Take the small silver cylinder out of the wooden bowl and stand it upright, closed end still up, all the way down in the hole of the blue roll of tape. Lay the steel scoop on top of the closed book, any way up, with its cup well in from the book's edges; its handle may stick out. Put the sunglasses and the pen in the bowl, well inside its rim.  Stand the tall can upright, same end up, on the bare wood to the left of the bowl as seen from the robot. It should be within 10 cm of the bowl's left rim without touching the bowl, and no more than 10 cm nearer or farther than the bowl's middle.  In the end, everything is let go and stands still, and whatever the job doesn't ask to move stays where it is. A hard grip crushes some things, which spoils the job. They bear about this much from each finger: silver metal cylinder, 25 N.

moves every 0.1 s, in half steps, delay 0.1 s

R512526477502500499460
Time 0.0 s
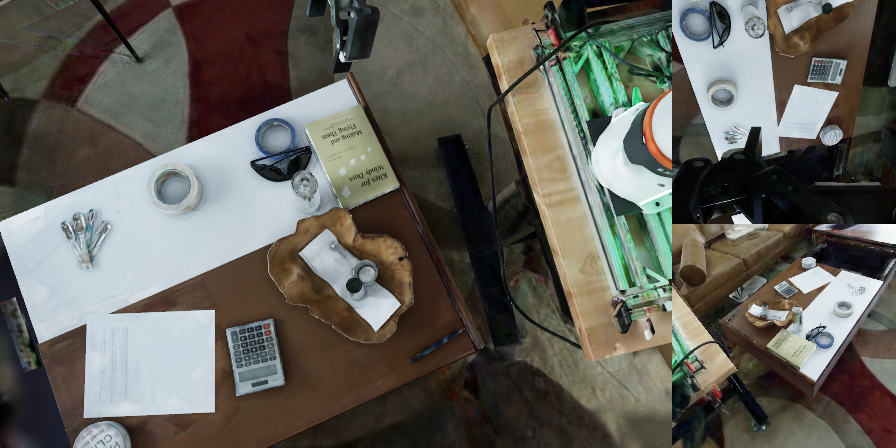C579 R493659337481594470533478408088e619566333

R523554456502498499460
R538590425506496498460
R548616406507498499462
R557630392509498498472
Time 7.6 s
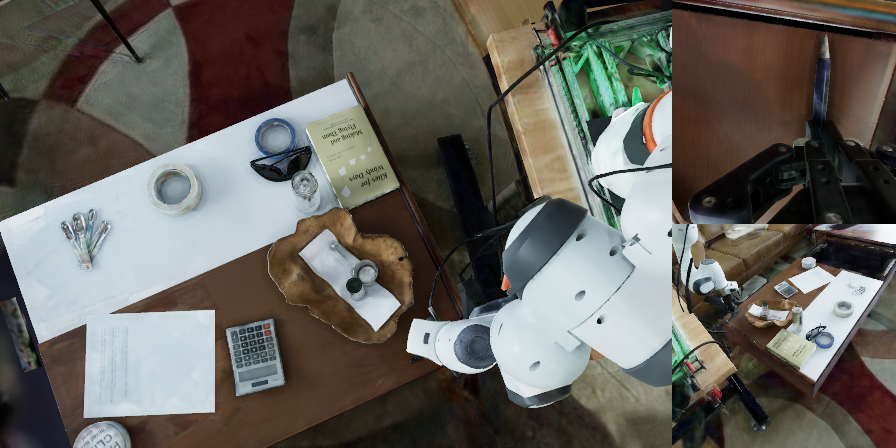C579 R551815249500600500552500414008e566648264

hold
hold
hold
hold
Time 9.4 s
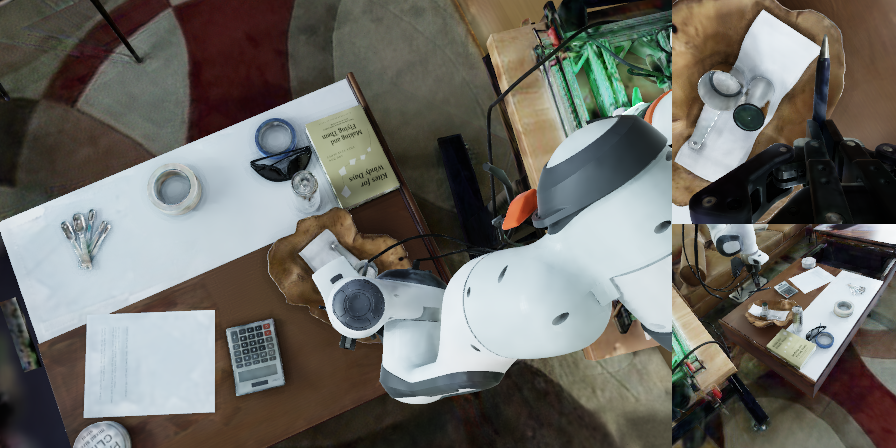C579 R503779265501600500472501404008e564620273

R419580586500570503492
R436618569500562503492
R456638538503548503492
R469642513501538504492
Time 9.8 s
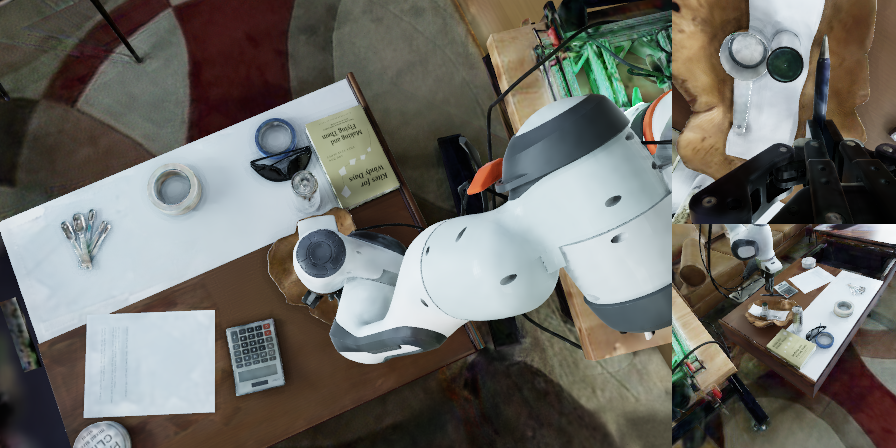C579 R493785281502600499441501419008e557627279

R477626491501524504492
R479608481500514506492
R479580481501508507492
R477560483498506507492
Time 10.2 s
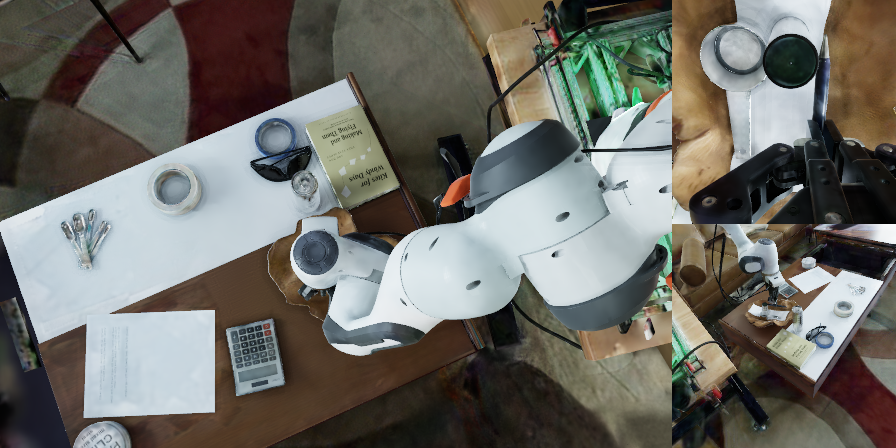C579 R492801283504600501432503427008e553641279

R480544486498504507492
R481532487498504507492
R484524488498504507518
R487520488500504506518
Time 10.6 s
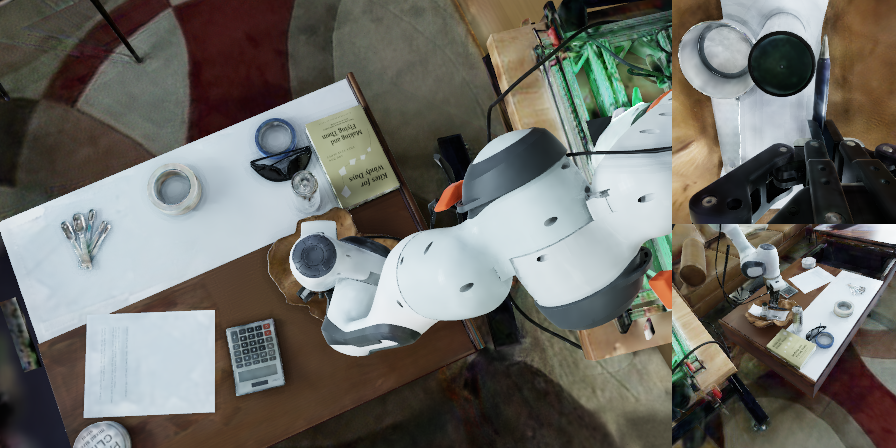C579 R491805283503600500432502427008e553647279

R490518488500502506518
R490516488500502506509
R491516489500502506500
R492514491500502506500
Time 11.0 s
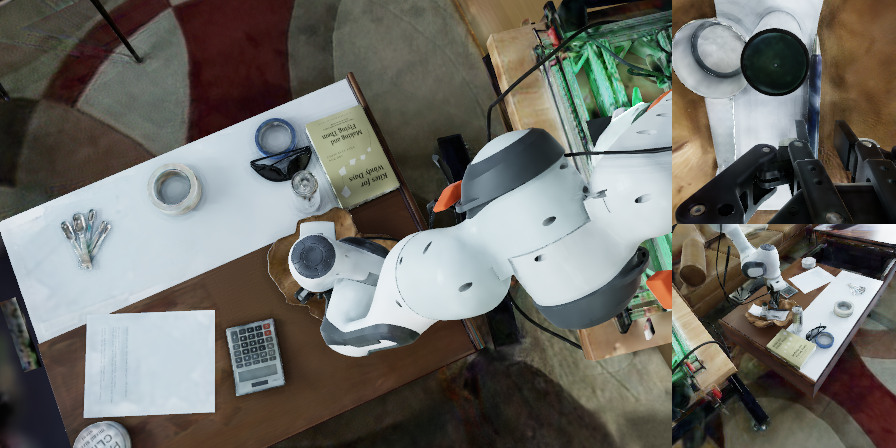C579 R490806282503600500431502427026e553648279

R493512495
R494508500
R496502501
hold
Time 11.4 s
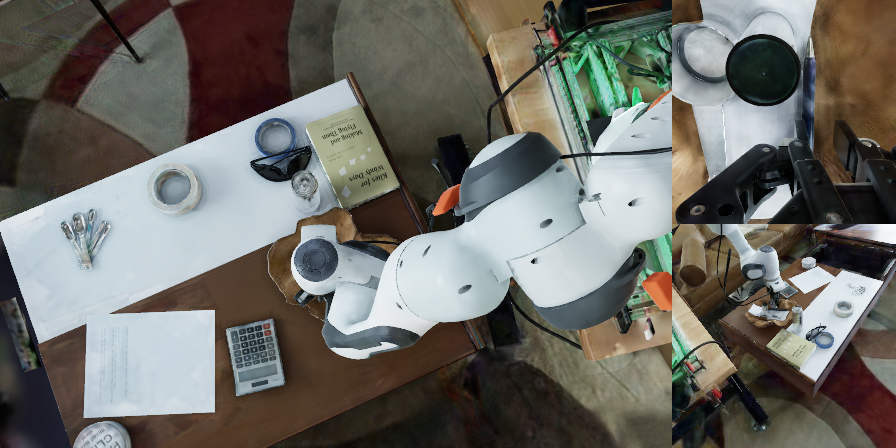C579 R490808281501600500431500428026e553650279

R498496501
R500496500
R501496502
R503496500
R503496500
R503496500
R503496500
R503496500
R503496500
R503496500
R503496500
R503496500
R503496500
R503496500
R504470502
R504446502
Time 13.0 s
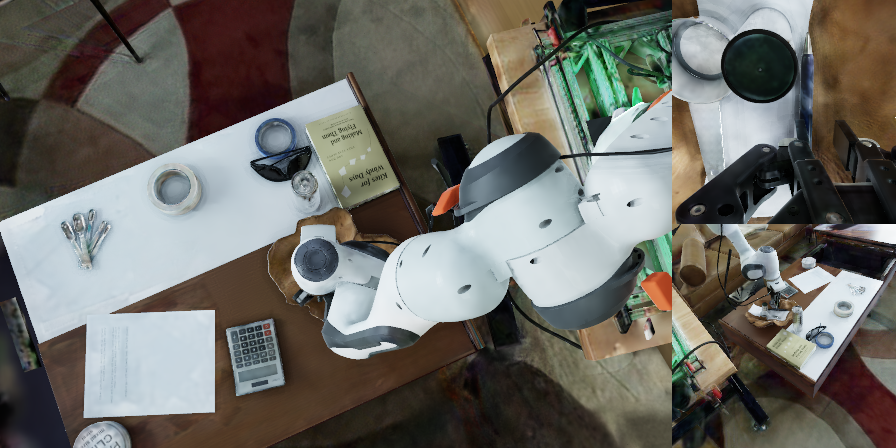C579 R489808281500600500431500428026e553649279

R527422522500498500510
R550406542502496499510
R575416562502494499508
R593430570500492497500
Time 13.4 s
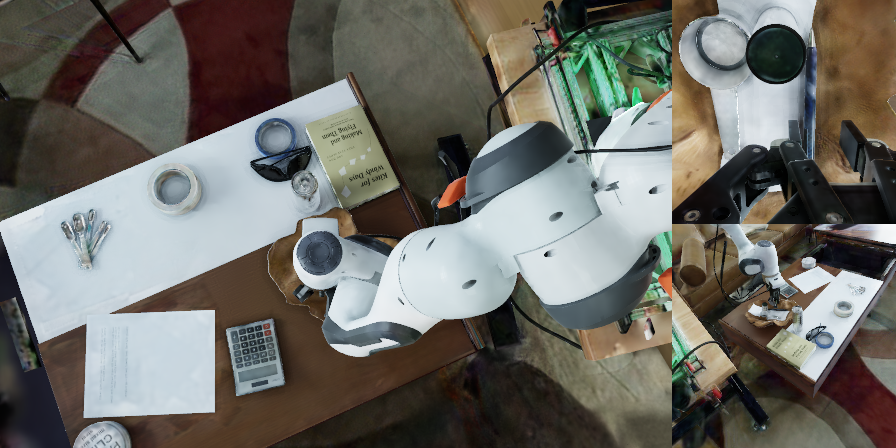C579 R491800284499600500430500428036e553641280

R586450563500492497500
R574462555500492497500
R546474534499494498500
R524482519
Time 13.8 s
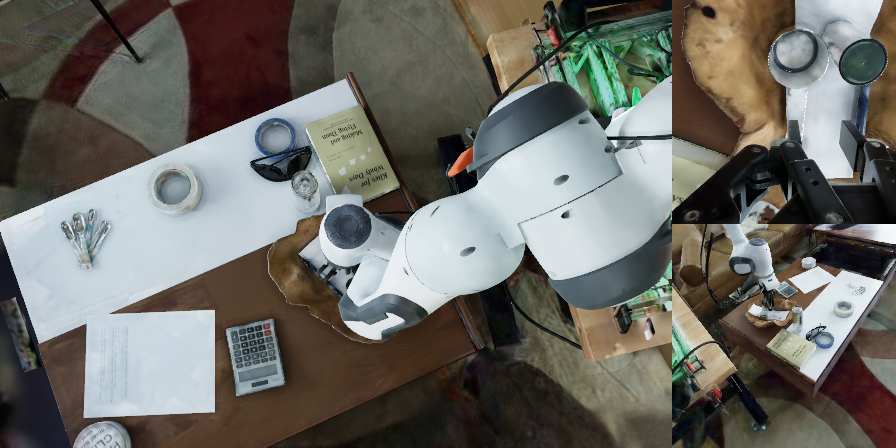C579 R502793293500600501432501427035e552630285

R509488508
R501492502
R498494501
hold
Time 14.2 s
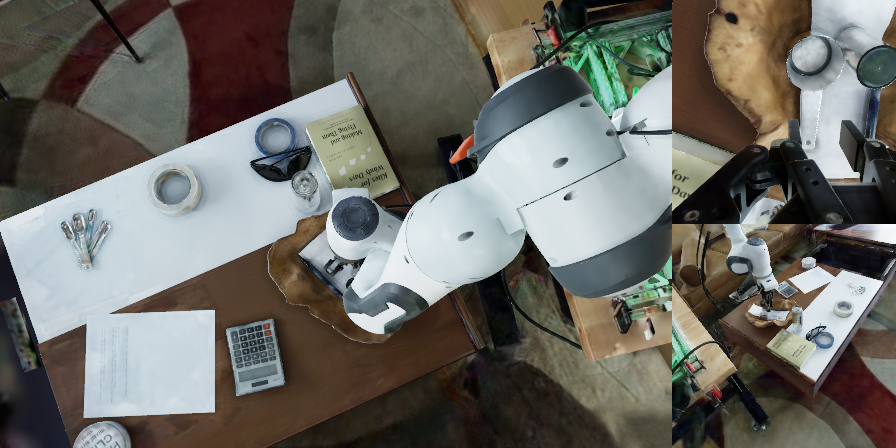C579 R504792294501600500432501426035e551628287

hold
hold
hold
hold
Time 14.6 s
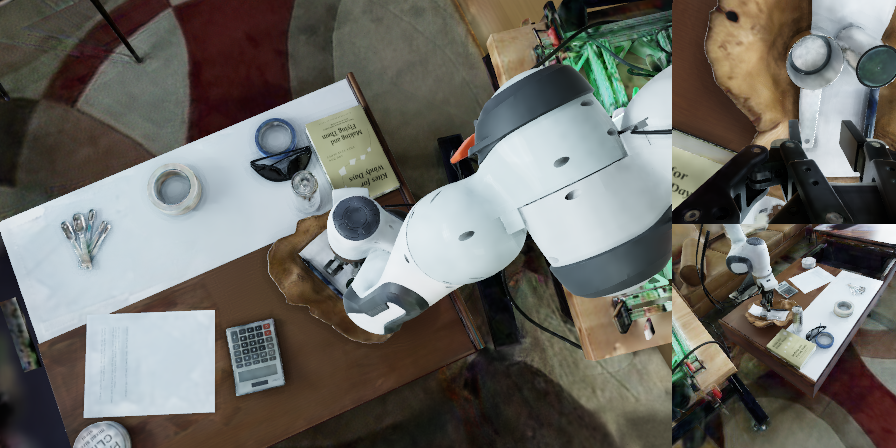C579 R504791294500600500433500426035e551627287

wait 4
R499524498
R499546498
R497568500
R493588501
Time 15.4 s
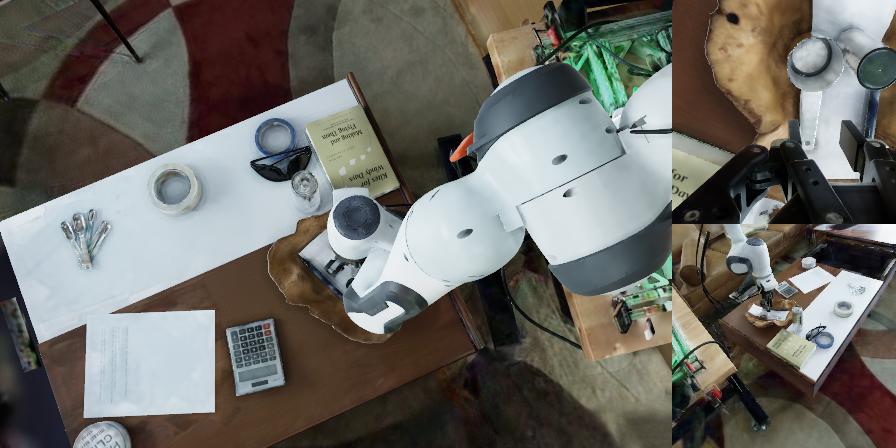C579 R505792294501600499433500426035e551628287

R489588502
R486584502
R484568500
R484556500
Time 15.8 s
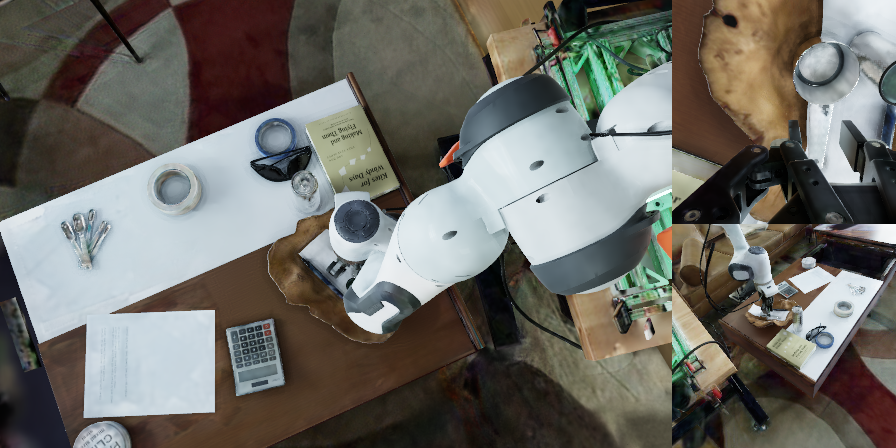C579 R506800294502600499433501426035e549635288

R485544498
R486536499
R486532499
R489528499
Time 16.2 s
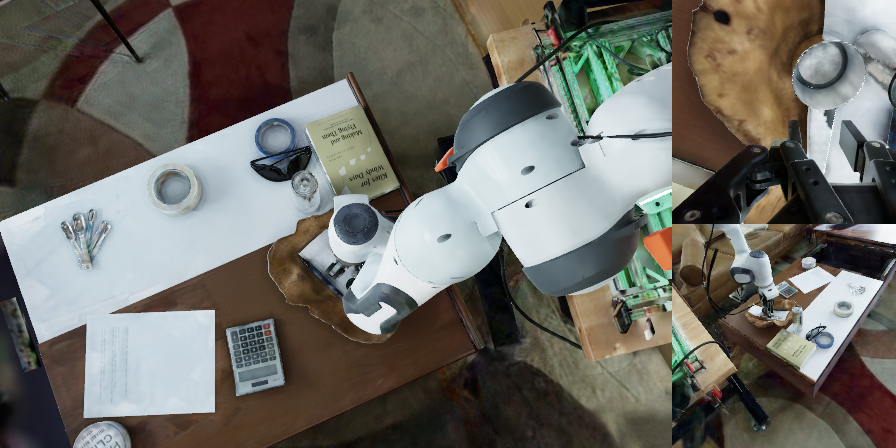C579 R505803294501600500433501426035e548638288

R490526501
R490526501
R491524502
R493524501
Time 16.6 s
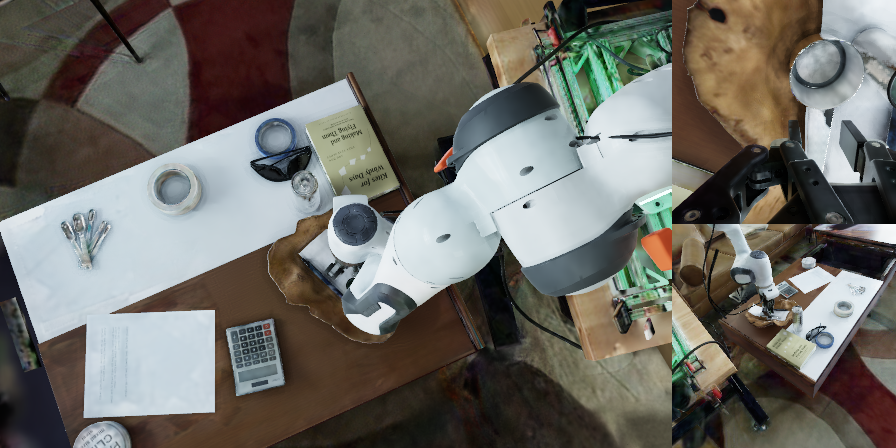C579 R505804294501600499433500426035e548639288

R496518501
R497510500
hold
R499496498
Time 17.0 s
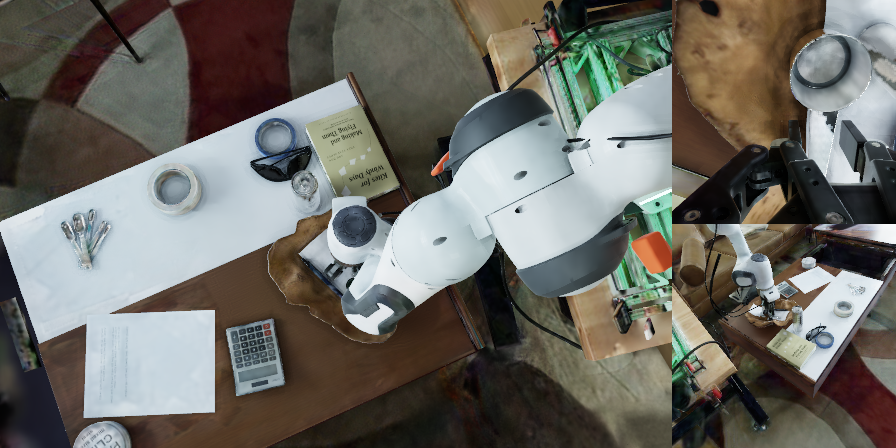C579 R504807294500600500433500426035e548643288

R499494498
R502494499
R503494500
R503494500
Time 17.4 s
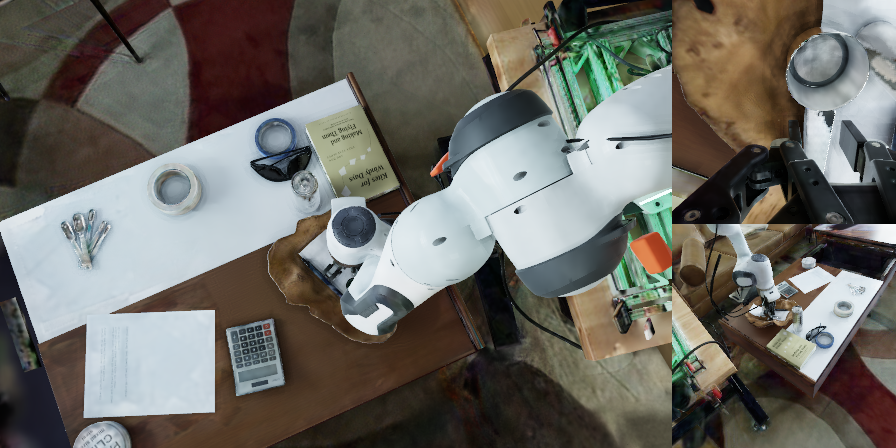C579 R504808294500600500433500426035e548643288

R503494500
R503494500
R503494500
R503494500
R503494500500500500464
R503494500500500500464
R503494500500500500467
R504496502502500499477
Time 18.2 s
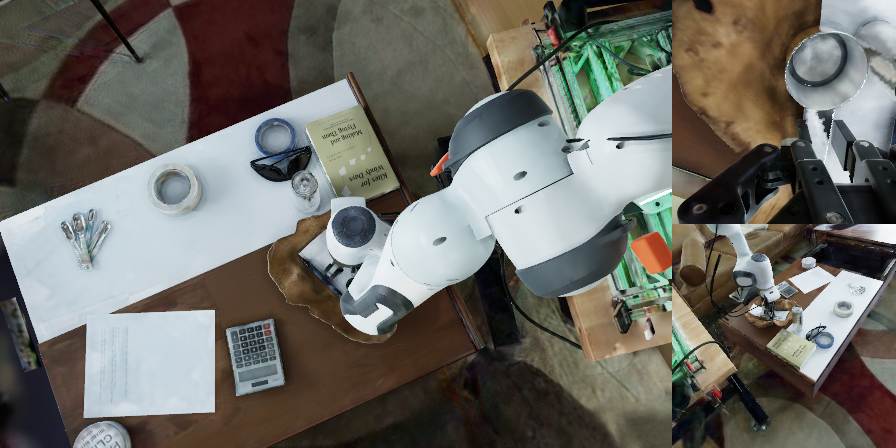C579 R503807294500600500433500426021e548643288

R504496502502500499481
R504498502502500499481
R503498500500500500481
hold
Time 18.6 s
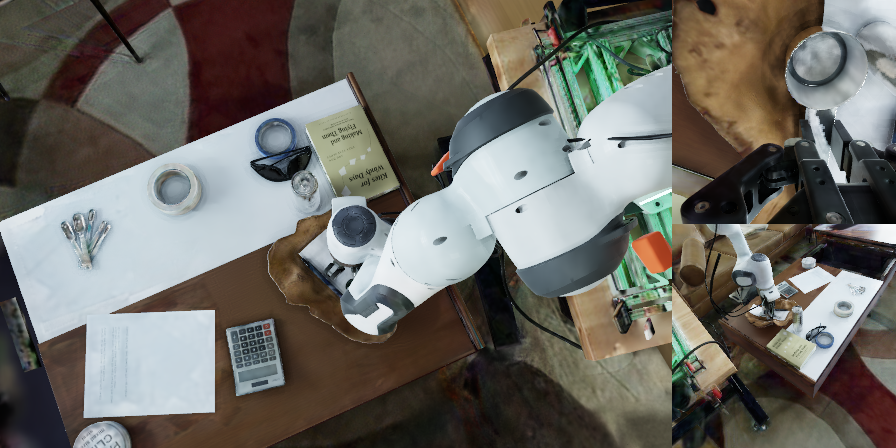C579 R504807294500600500433500426019e548642288

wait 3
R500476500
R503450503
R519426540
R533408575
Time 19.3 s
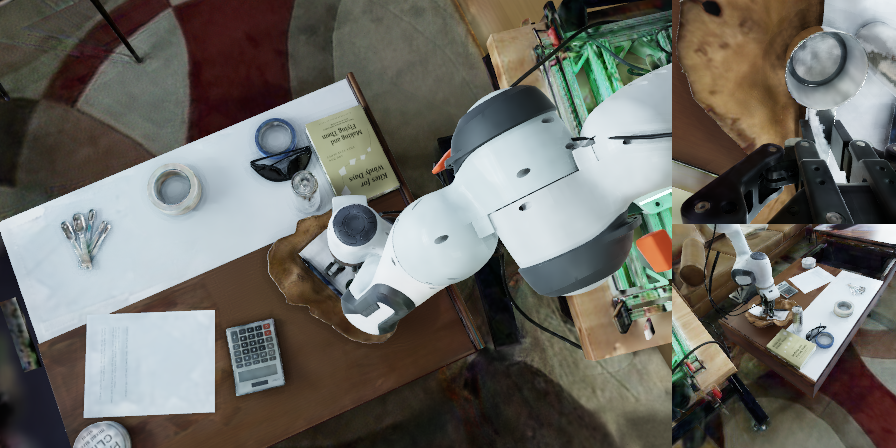C579 R504804295500600500433500426019e548639289

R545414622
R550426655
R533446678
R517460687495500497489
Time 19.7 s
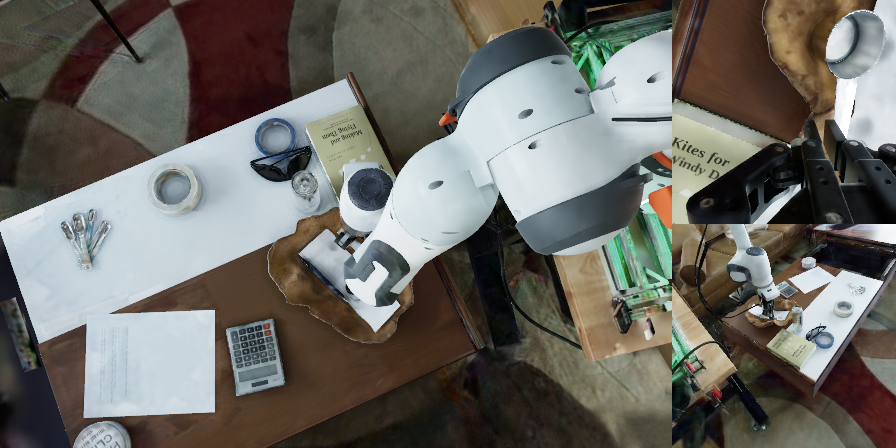C579 R509793312499600502433501426007e546628300

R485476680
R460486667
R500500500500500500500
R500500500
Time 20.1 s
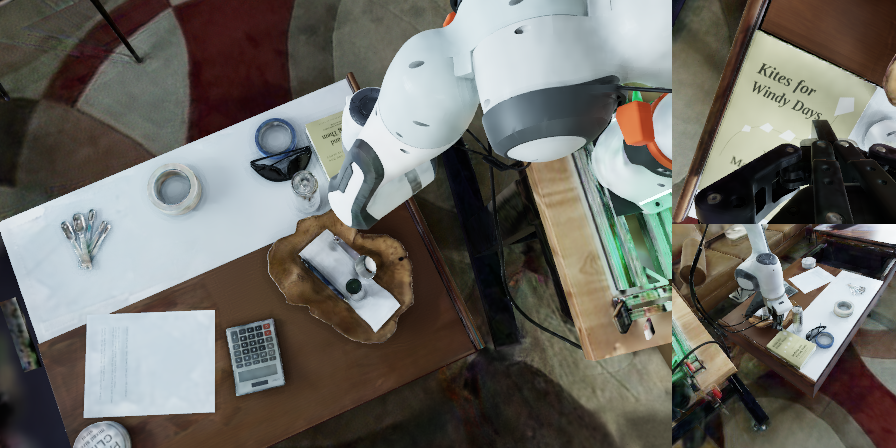C579 R509789340500600502432501427000e543623319

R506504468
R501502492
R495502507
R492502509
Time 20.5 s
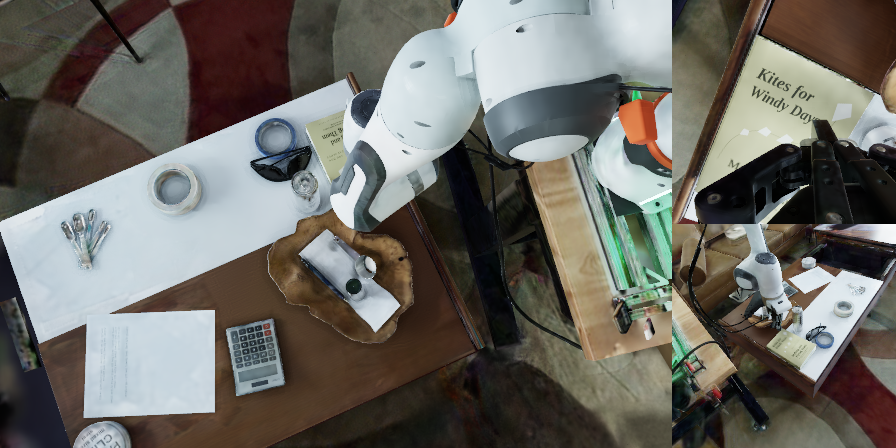C579 R511789337501600501434501425000e543623318

R492502509
R485506476507504496533
R477510440514504488533
R470518399523500477531
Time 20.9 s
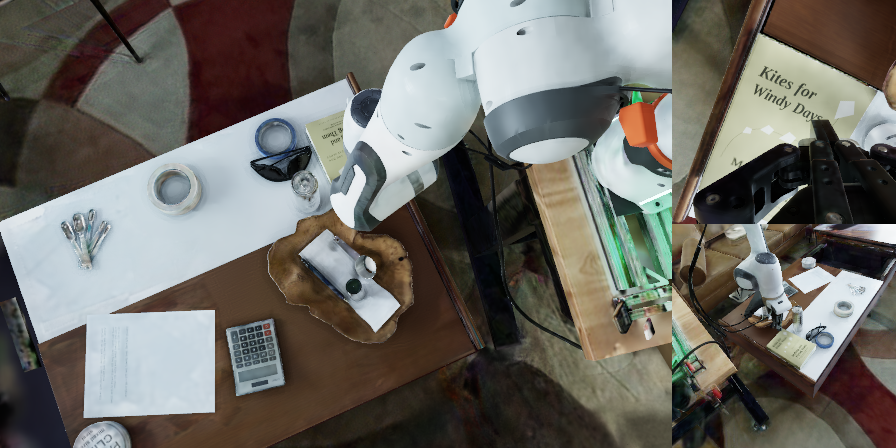C579 R511789337501600502433503426006e544623314

R468520396525498481521
R462530377537494473513
R463540376546494465500
R456546376554494458500
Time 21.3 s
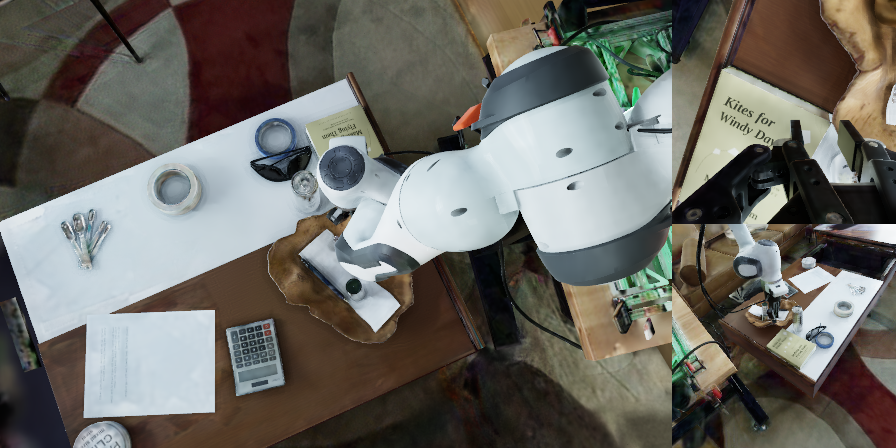C579 R508788318514598512434518427033e552627287

R450546390552494465500
R447548406547492472500
R455548436537494478500
R459544459528496484500
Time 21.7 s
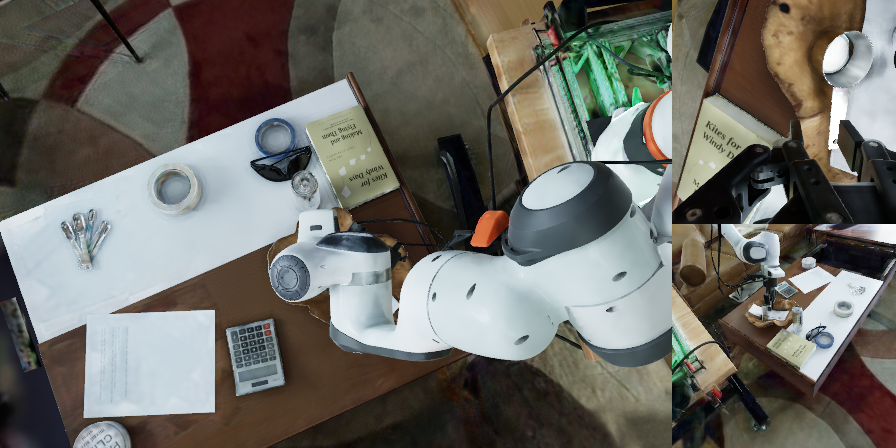C579 R504790297530590531441543432033e562640269

R468536485521496490500
R476528500515496493500
R485522507512496495500
R489518509509498495500
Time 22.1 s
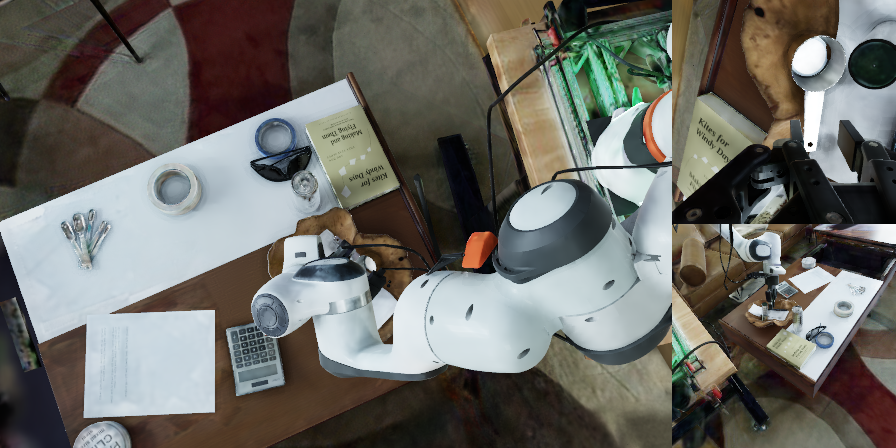C579 R501793293533586538443550435033e562649268

R494516508507498496500
R495514507507498496500
R494512502506498498500
R493510498
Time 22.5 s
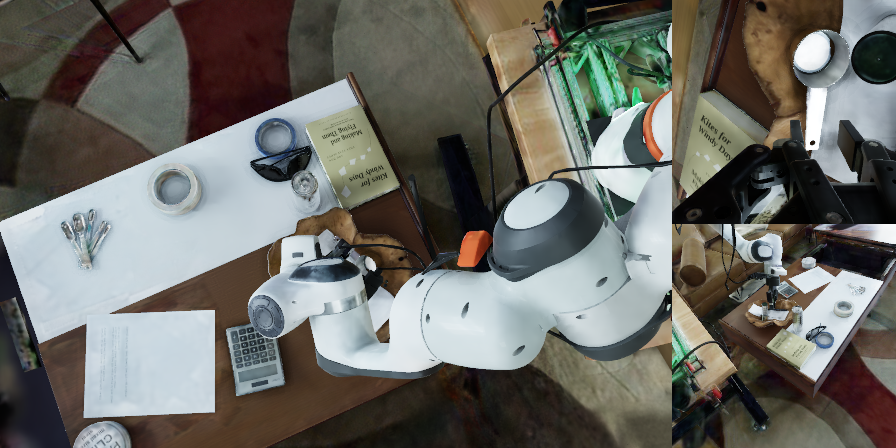C579 R501794294535585539444553436033e561652269

R495506497
R496500495
R499498498
R500496500
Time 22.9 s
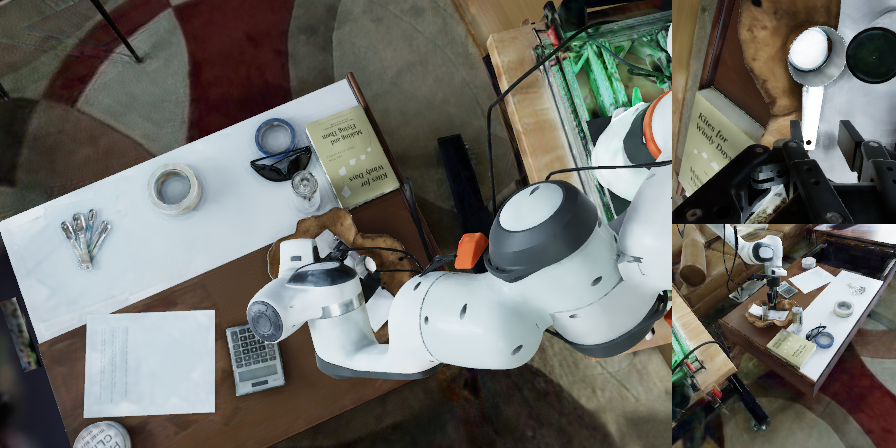C579 R500795294535584541445554436033e561654269

R500496500
R503496500
R503496500
R504496499
R504496499
R504496499
R504496499
R514518507
R526540515
R531554518500500497500
R530564522
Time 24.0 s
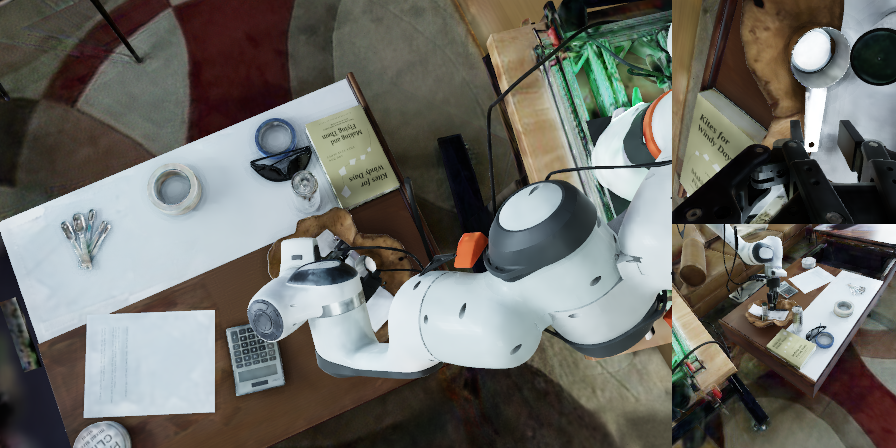C579 R501796295536584541445555437033e561655269

R519560518
R506552513
R498540507497498505500e488518516
R493532501497498505500e486510517
